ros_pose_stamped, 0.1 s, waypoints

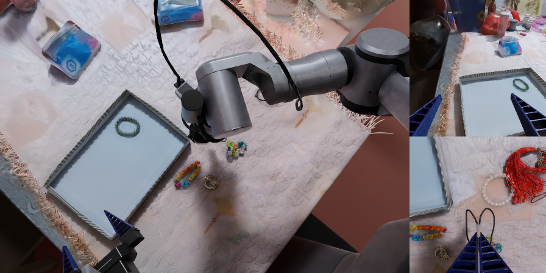R 398 -135 81, 14 -1 -99, -10 -99 0, 4. L 434 212 196, 95 -16 -29, -15 -99 5, 103. Camera 284 27 861, 14 -17 -97, -76 -65 0
right_pose: {position: {x: 0.3976, y: -0.1351, z: 0.0811}, orientation: {x: 0.996, y: -0.052, z: 0.071, w: 0.003}}
right_gripper: {position: 0.0037}
left_pose: {position: {x: 0.4344, y: 0.2123, z: 0.1963}, orientation: {x: 0.801, y: -0.045, z: 0.594, w: 0.064}}
left_gripper: {position: 0.1034}

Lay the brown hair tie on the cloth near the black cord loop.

right_pose: {position: {x: 0.4143, y: -0.1794, z: 0.0835}, orientation: {x: 0.996, y: -0.053, z: 0.071, w: 0.003}}
right_gripper: {position: 0.0000}
